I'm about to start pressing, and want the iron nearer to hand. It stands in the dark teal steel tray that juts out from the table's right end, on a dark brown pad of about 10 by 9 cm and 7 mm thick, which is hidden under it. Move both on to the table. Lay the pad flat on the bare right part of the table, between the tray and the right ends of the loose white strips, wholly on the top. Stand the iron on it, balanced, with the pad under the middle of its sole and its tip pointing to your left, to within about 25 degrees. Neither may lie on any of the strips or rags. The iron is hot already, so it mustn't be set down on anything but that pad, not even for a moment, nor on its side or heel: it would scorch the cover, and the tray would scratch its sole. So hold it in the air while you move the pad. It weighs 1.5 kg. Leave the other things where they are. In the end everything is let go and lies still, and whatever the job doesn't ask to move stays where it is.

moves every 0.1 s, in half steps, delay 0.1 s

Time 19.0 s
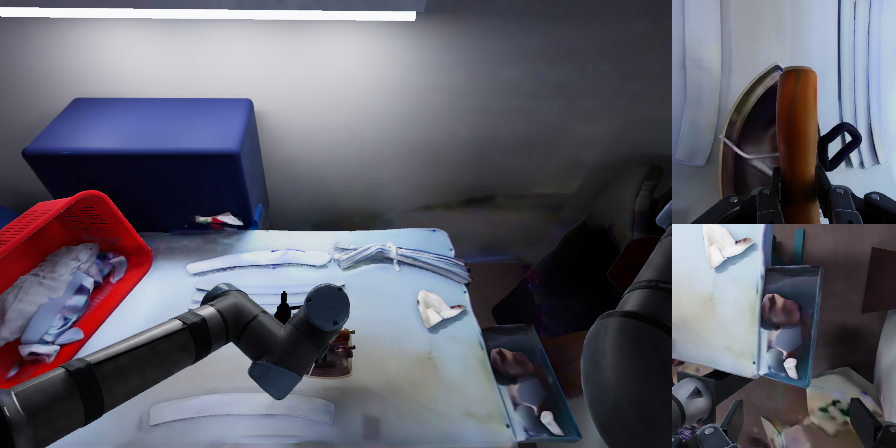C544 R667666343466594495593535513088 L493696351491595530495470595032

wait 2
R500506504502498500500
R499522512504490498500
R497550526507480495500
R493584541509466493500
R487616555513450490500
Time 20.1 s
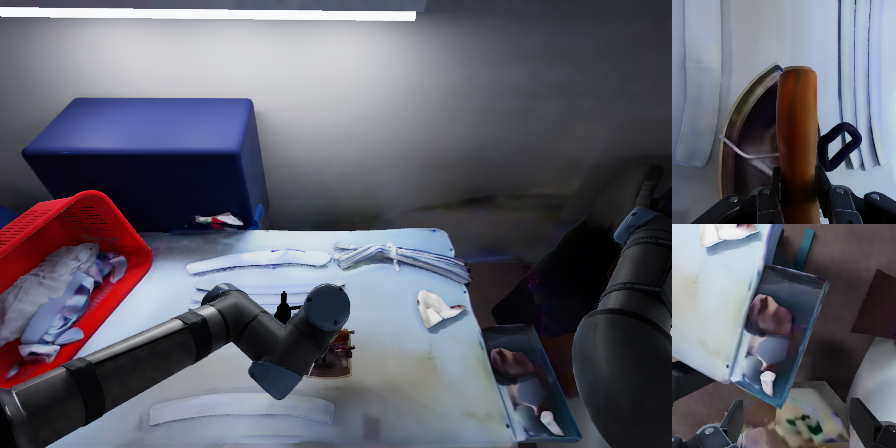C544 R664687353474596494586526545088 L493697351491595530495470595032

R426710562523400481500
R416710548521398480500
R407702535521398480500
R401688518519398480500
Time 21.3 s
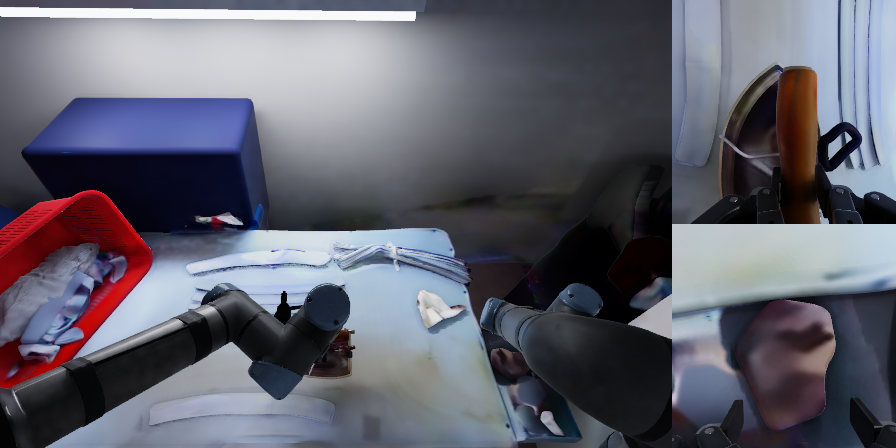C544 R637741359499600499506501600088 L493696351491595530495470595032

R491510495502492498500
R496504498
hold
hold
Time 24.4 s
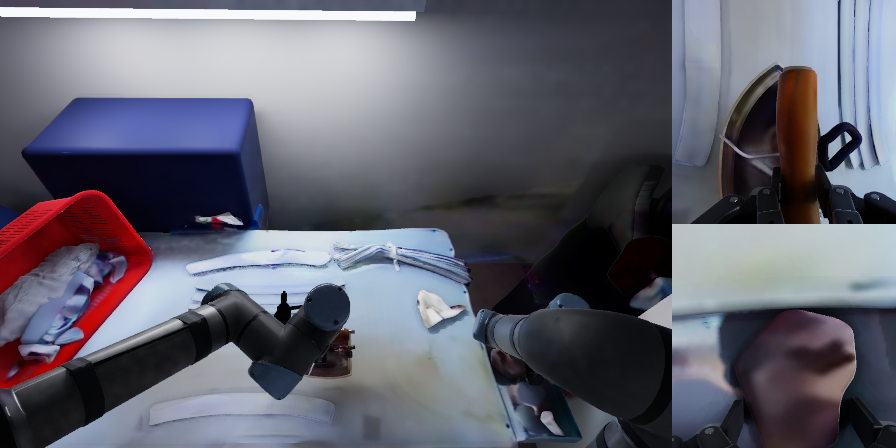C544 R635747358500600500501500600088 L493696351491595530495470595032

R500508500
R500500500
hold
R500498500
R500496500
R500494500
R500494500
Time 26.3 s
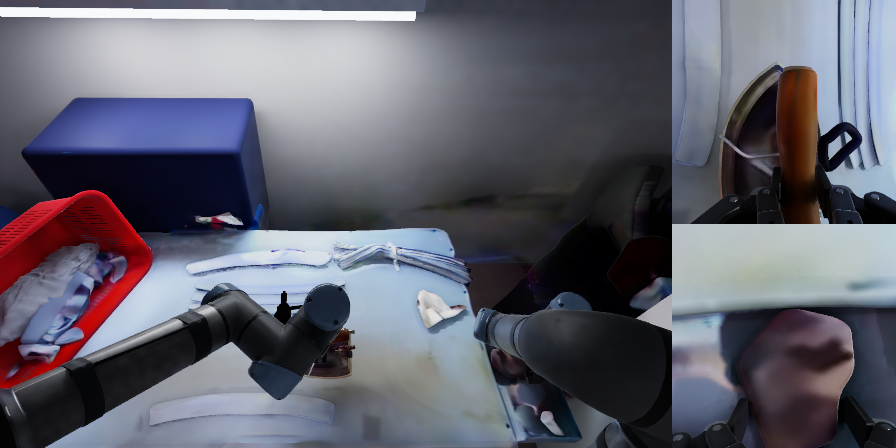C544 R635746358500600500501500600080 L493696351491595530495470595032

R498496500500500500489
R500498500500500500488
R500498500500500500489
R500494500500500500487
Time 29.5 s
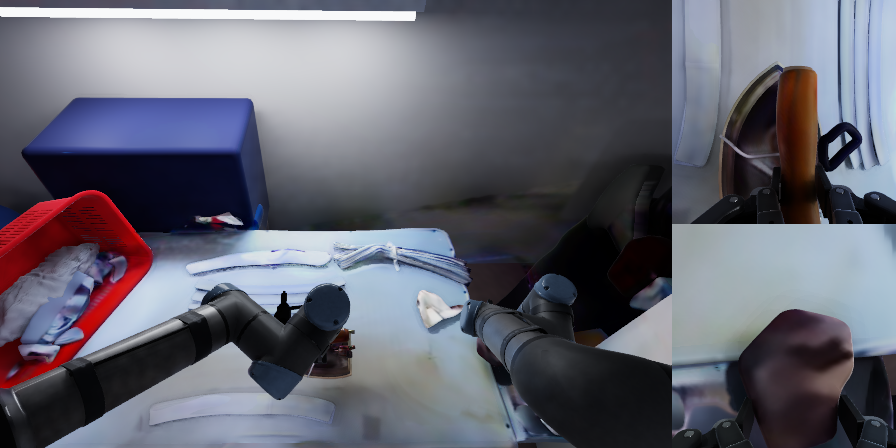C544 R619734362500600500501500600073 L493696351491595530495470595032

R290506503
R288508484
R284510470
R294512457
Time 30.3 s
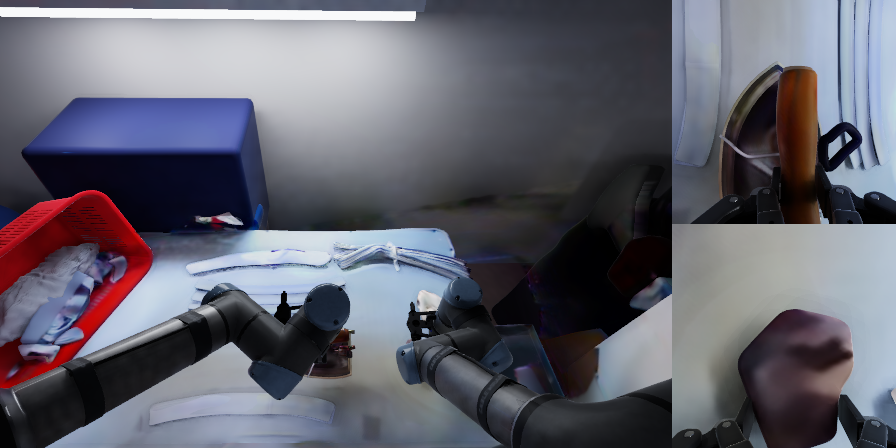C544 R571736359500600500501500600072 L493696351491595530495470595032

R475502491
R488500497
R494500499
hold
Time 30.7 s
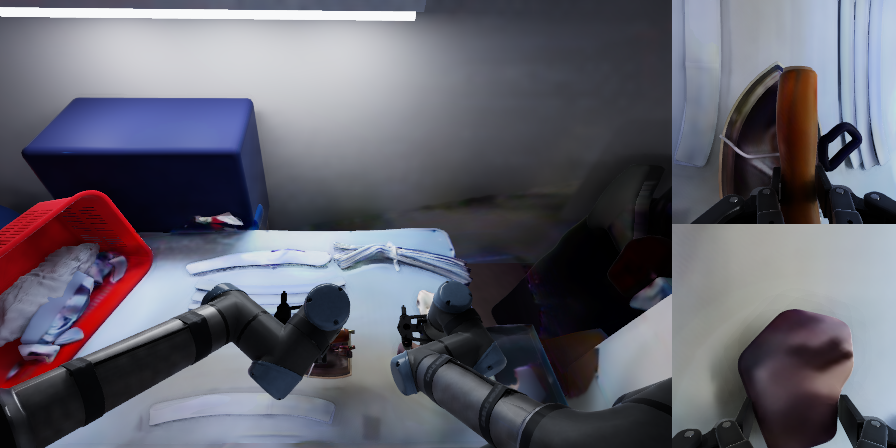C544 R567737357500600500501500600072 L493696351491595530495470595032

hold
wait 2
R500508500
R500520500
R500528500
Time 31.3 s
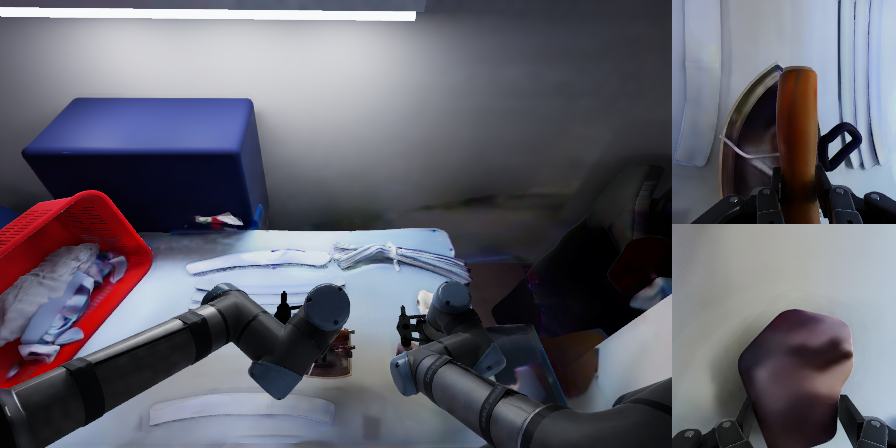C544 R566737357500600500501500600072 L493696351491595530495470595032

R502532498
R502530498
R502528498
R502522498
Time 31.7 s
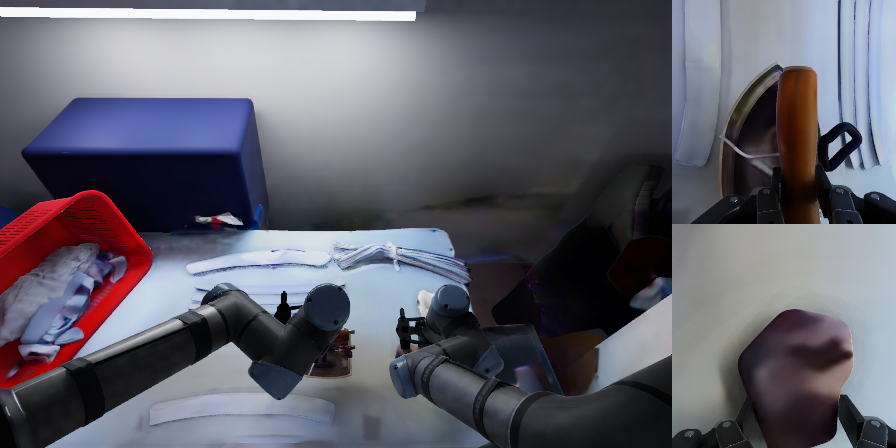C544 R566740357500600500501500600072 L493696351491595530495470595032

R502518500
R500514500
R500510500
R502506498498500500515
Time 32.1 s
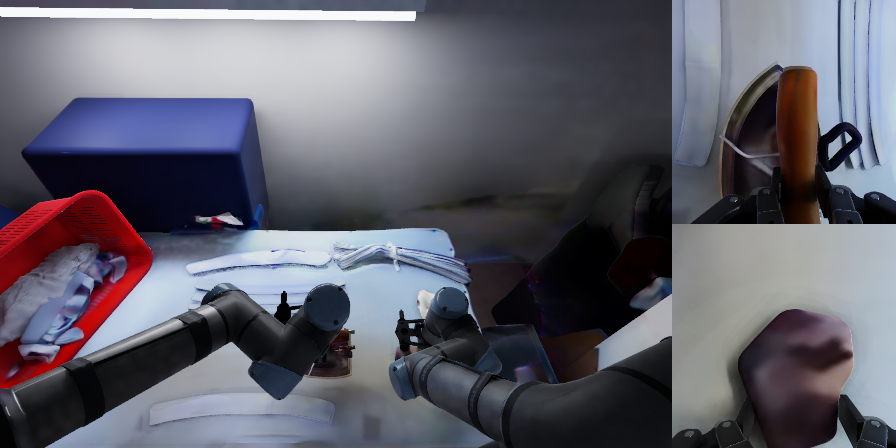C544 R566742357500600500501500600072 L493696351491595530495470595032

R502504498498500500515
R502500498498500500515
R500496500500500500515
R500482500500500500511
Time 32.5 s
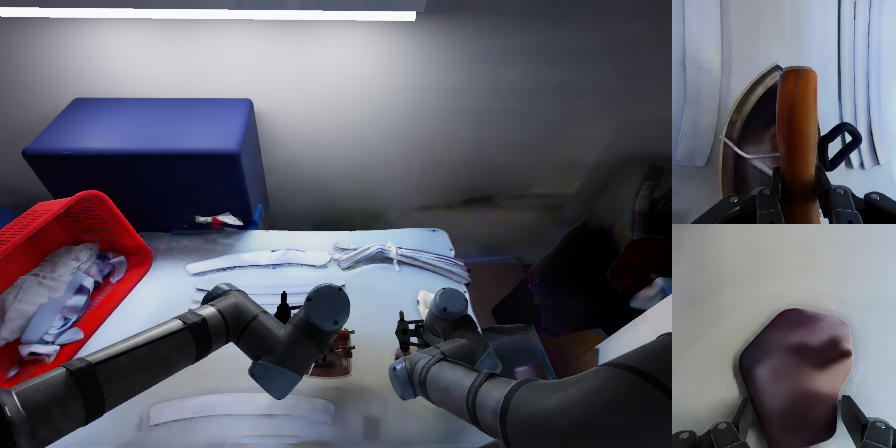C544 R566743357500600500501500600082 L493696351491595530495470595032

R500470502
R500452502
R500438502
R500448502
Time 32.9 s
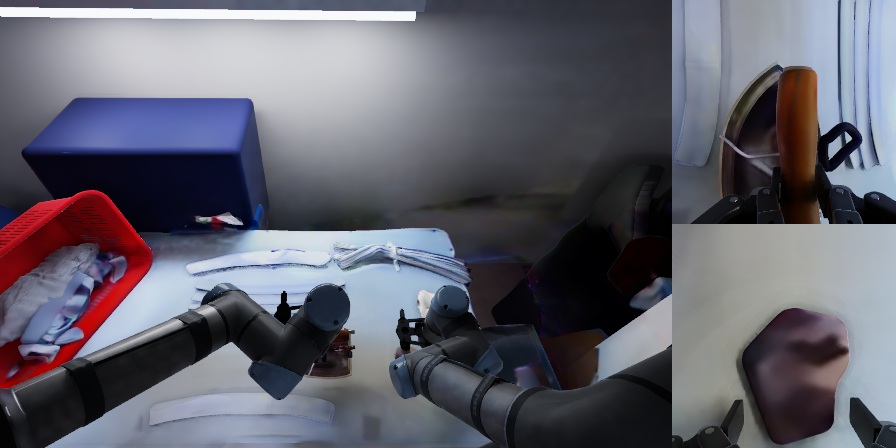C544 R566739357500600500501500600087 L493696351491595530495470595032

R500460502
R500476500
R500486500
R500492500
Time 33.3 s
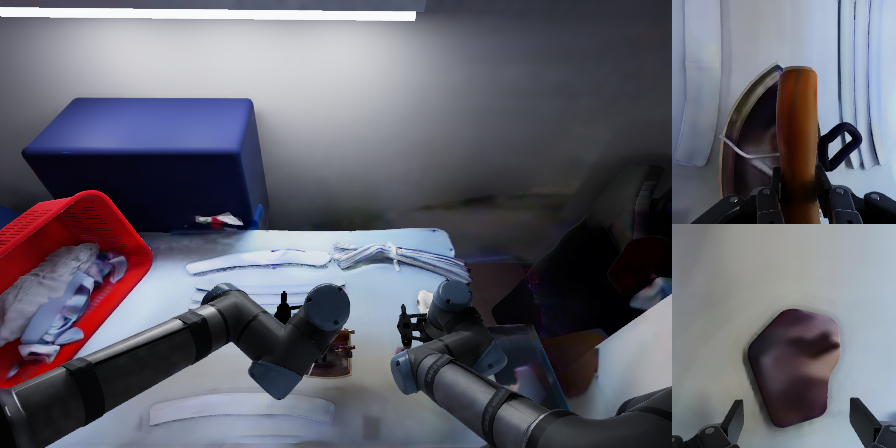C544 R566735357500600500501500600087 L493696351491595530495470595032

R500496502
hold
hold
hold
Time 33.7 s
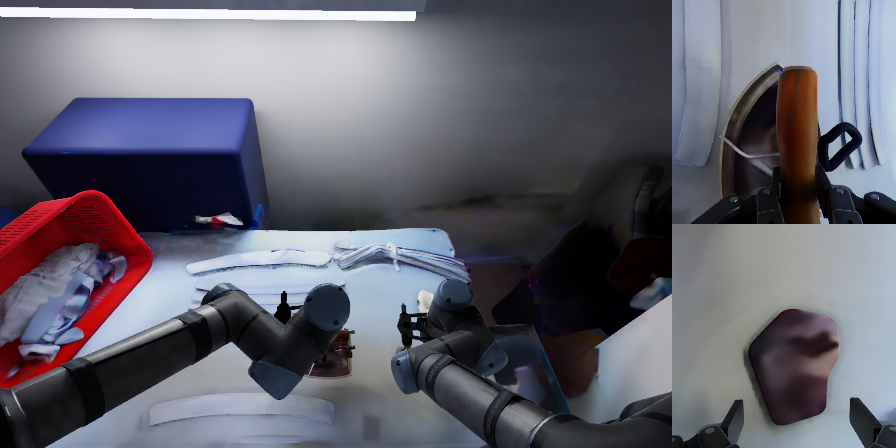C544 R566734357500600500501500600087 L493696351491595530495470595032

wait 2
R504500500498502502500
R520494502496514503500
R542486503489530505500
R570476504485550508500
R600466502478570511500
R627454499474588515500
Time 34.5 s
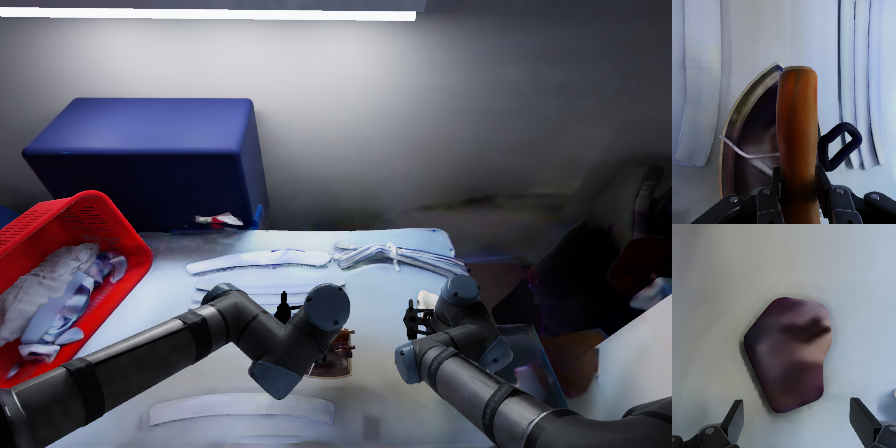C544 R571733357498600497512504599087 L493696351491595530495470595032

R650442492470602518500
R668432480467612520500
R677424469467618524500
R681418455469620526500
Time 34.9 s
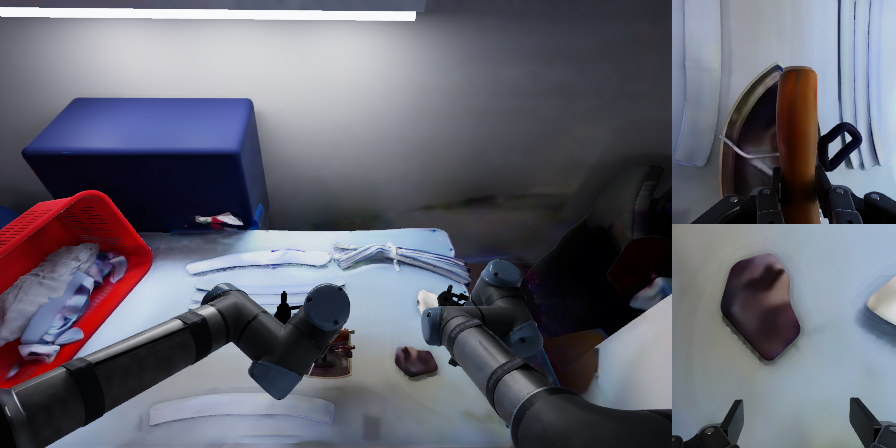C544 R588727357488599488549517586087 L493696351491595530495470595032

R678416445470618529500
R667418438473612527500
R649424435477600525500
R622434440481584522500
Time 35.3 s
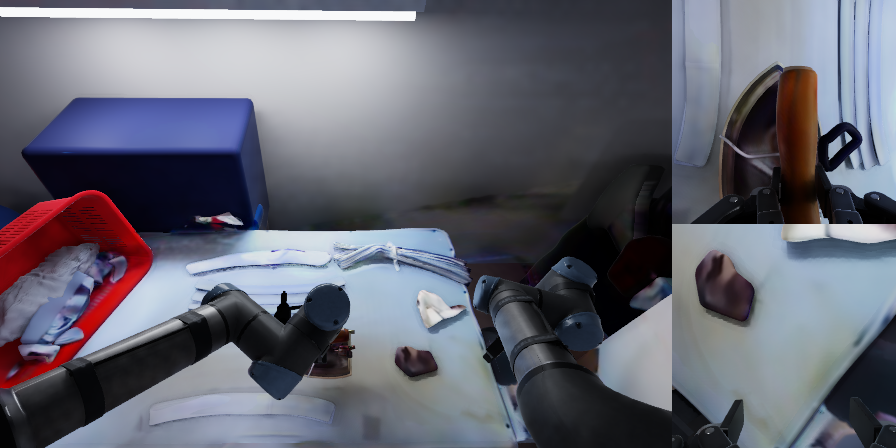C544 R609717351471594485580533550087 L493696351491595530495470595032

R588450452488562517500
R556468467493540511500
R533482480495524507500
R515490490498512504500
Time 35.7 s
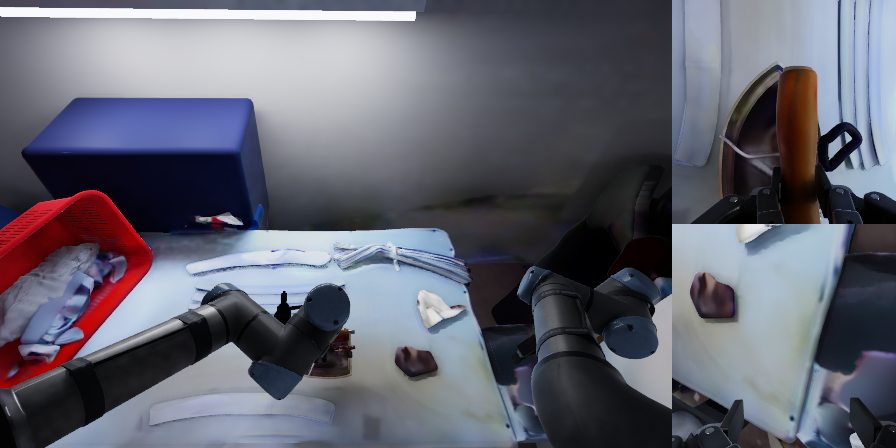C544 R621710346460591490588541524087 L493696351491595530495470595032

R507496495498506502500
hold
hold
hold
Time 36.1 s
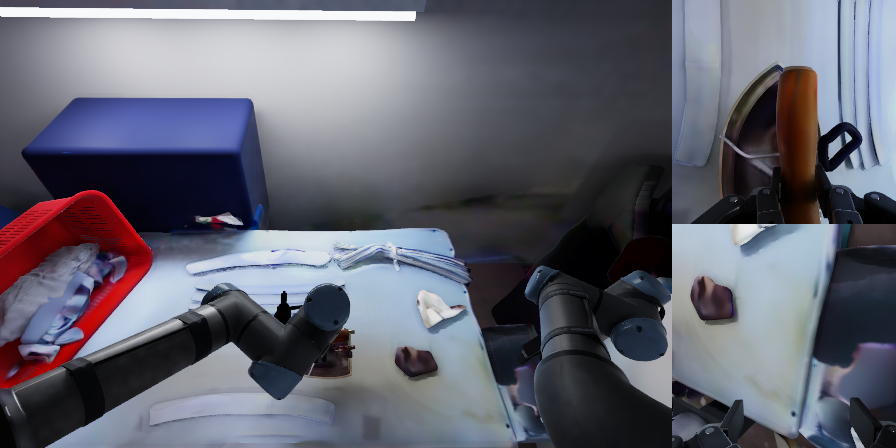C544 R623709345459591491588542520087 L493696351491595530495470595032

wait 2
L515500506
L556502519
L616506536
L684516548
L744536550
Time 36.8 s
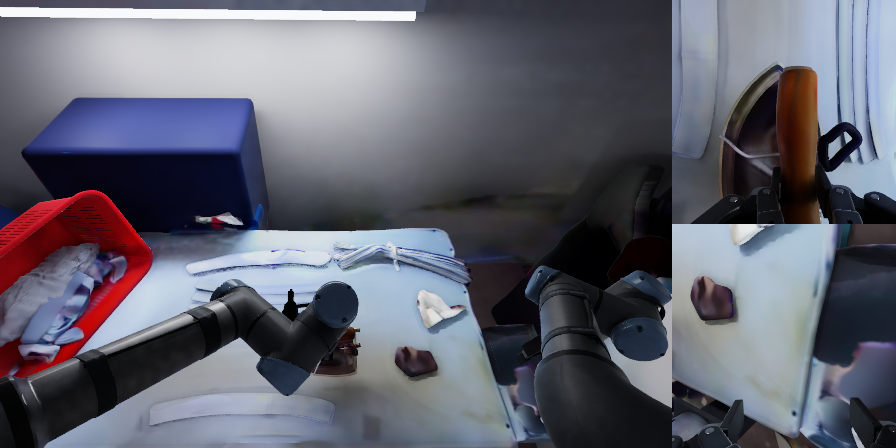C544 R623709344459591490588542520087 L499697354491595530495470595032

L707534537
L731554524
L733570508
L730578496
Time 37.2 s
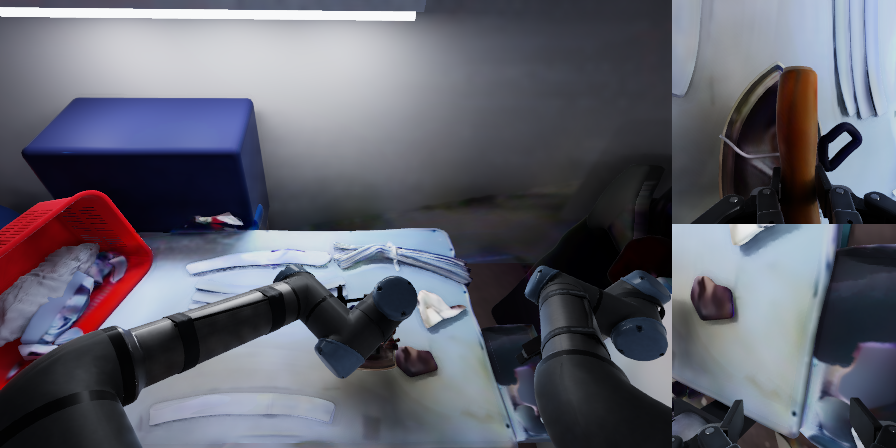C544 R622709345459591490588542520087 L525701359491595530495470595032

L695572489
L636554488
L582536490
L543520493
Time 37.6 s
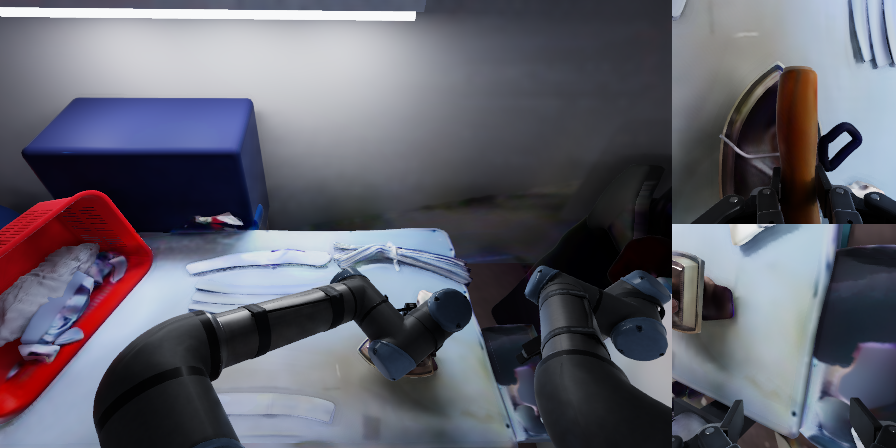C544 R622709345459591490588542520087 L549709358491595530495470595032

L521510496
L508504497
L504502498
hold
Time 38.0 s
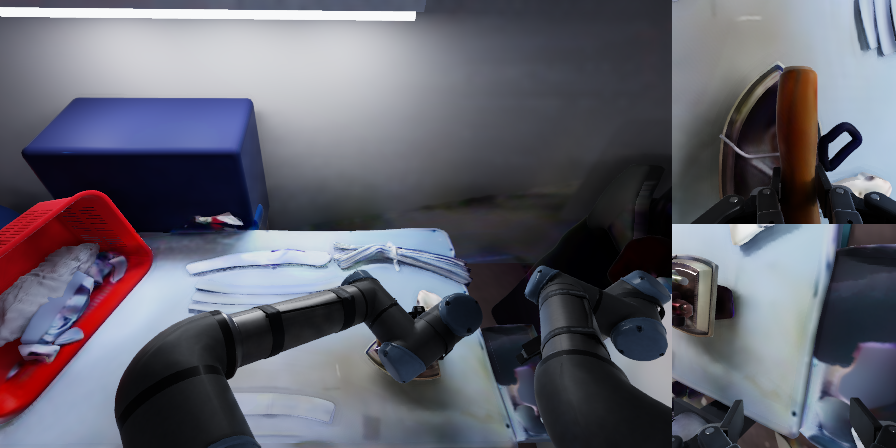C544 R622710345459591490588542520087 L552710358491595530495470595032

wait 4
L506506501498500500490
L514512502496500500490
L522518501
L526522501494500499490
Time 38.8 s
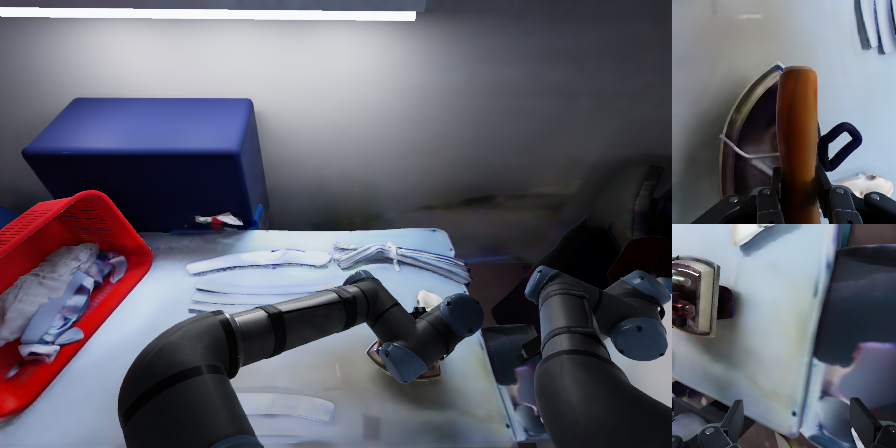C544 R622710345459591490588542520087 L553711358491595529496470595032

L526522501494500499490
L524520501494500499490
L522520501
L520518500
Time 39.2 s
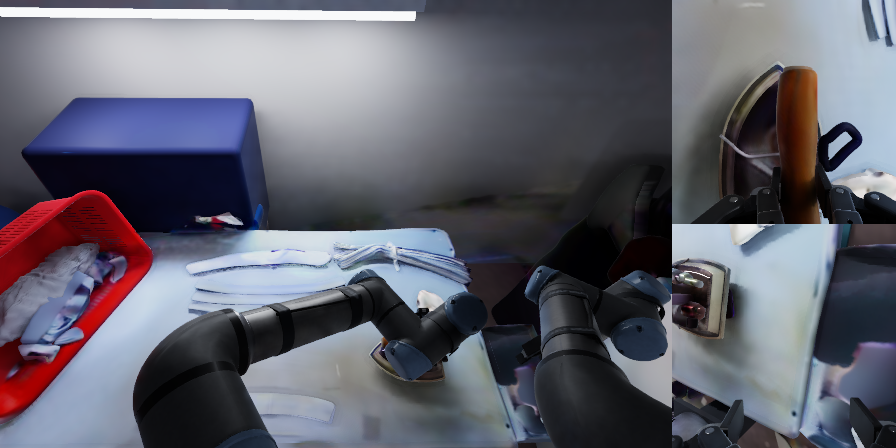C544 R622710345459591490588542520087 L556714358491596527495472596032

L518516500
L518516500
L516514500
L514512500
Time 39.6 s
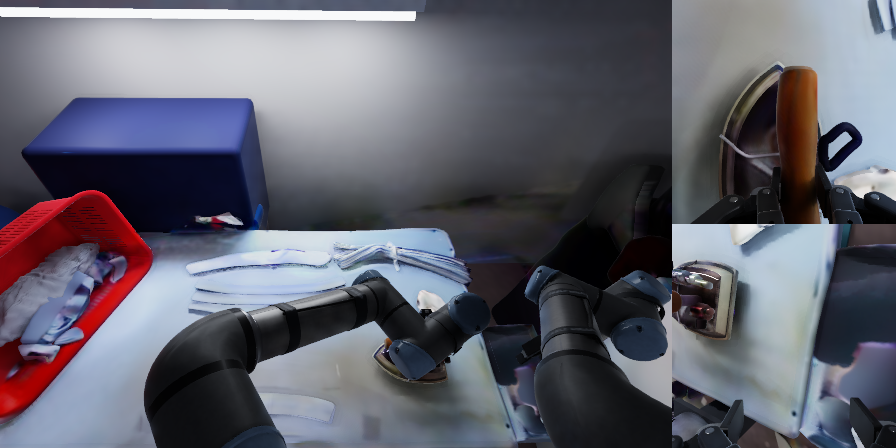C544 R622710345459591490588542520087 L558716358491596526495473596032

L512512499
L512510499
L510508499
L510508499
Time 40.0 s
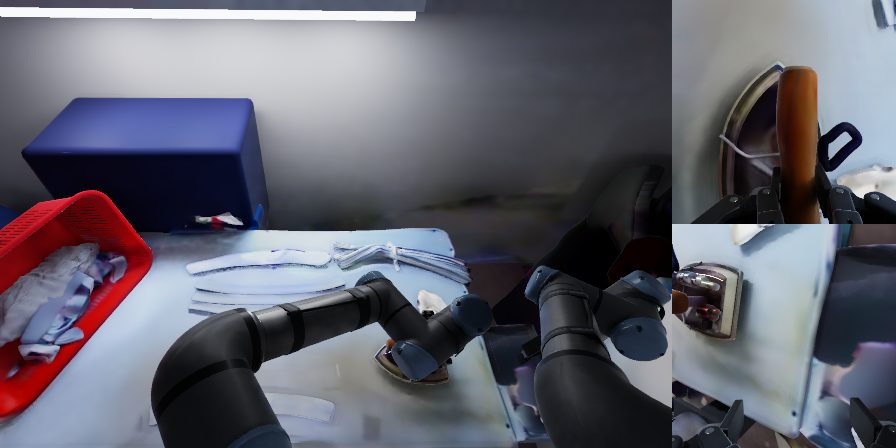C544 R622710345459591490588542520087 L560717358491596526495473596032

L508508499
L508508501
L506508501
L506508501
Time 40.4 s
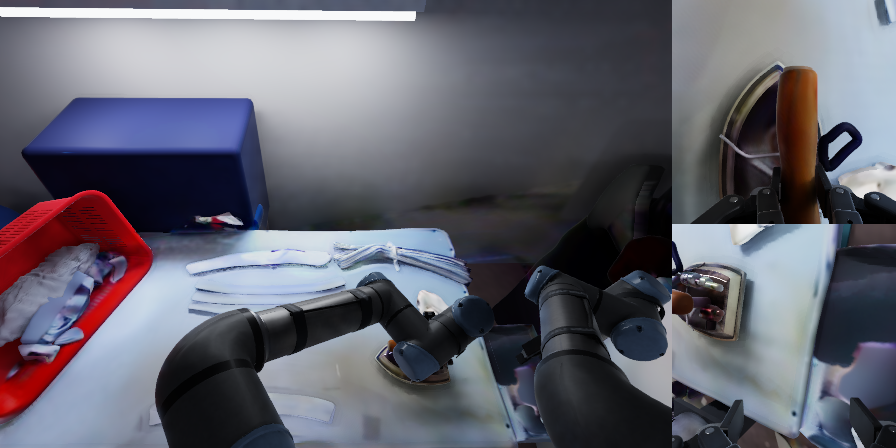C544 R622710345459591490588542520087 L560718358491596526495473596032

L506508501
L506506501
L504506500
L504506500
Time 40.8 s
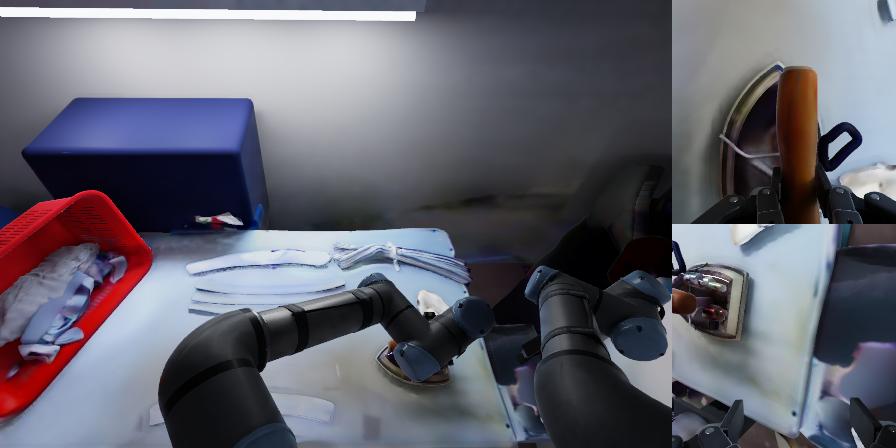C544 R622710345459591490588542520087 L561719358491596526495473596032

L502506500
L502506498
L502506498
L502508498
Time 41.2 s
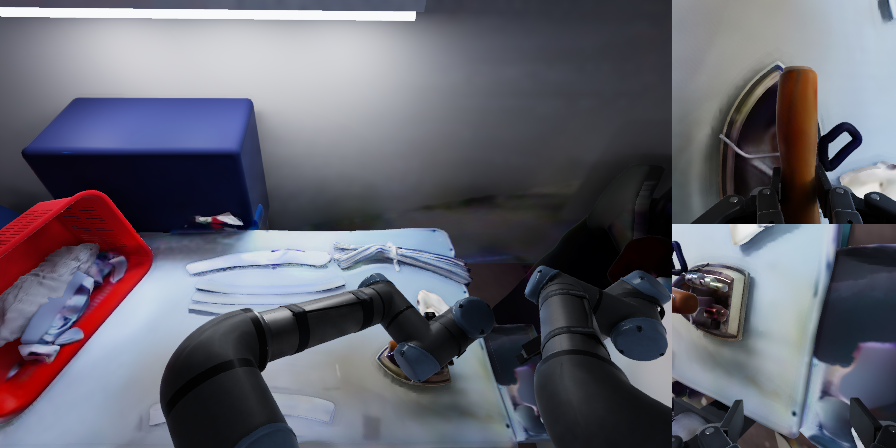C544 R622710345459591490588542520087 L561719358491596526495473596032

L500508498
L500508498
L498508498
L498506498
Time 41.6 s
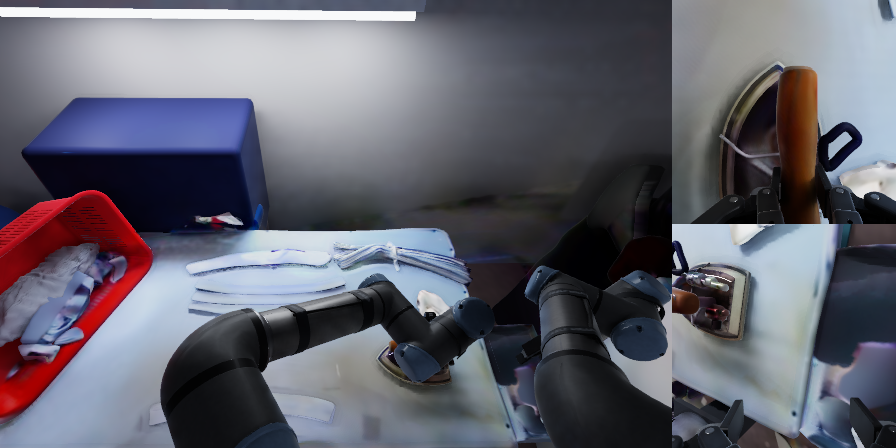C544 R622710345459591490588542520087 L561719359491596527495473596032

L498506498
L498506498
L498506498
L498506498
L498506498500500502516
L498504498500500502516
L498504498500500502534
L498504498498500502534
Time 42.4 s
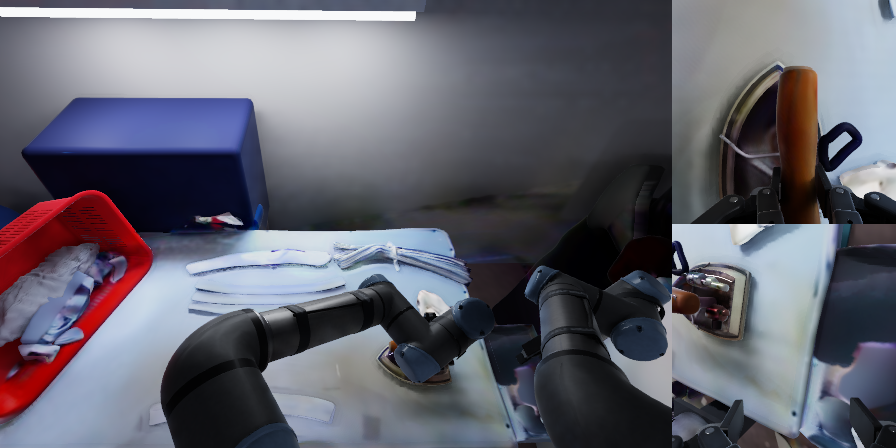C544 R622709345459591490588542520087 L561720358491596527495473596032

L498502498498500502540
L500498498498500500536
L500488496500500500529
L503480494500500500522
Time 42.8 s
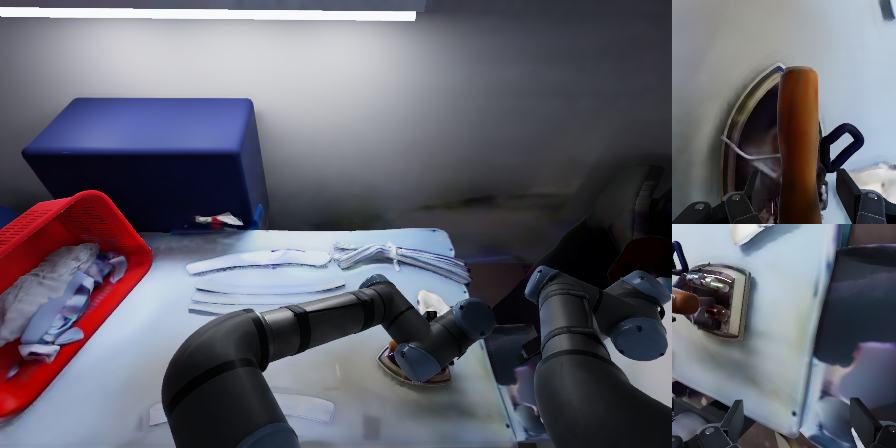C544 R622709345459591490588542520087 L561720358491596526495473596068

L506448487500500500517
L509418479500500500507
L512382469
L513354461
